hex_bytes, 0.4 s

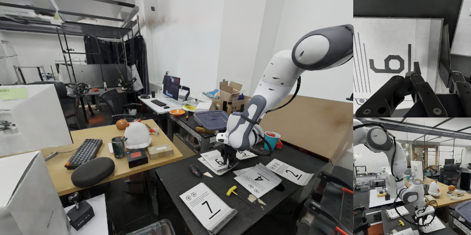R 308 584 704, -2 100 7, 38 7 -92, 35. Camera 615, 0 36 93, 100 0 0

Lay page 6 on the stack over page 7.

806809833800800800981
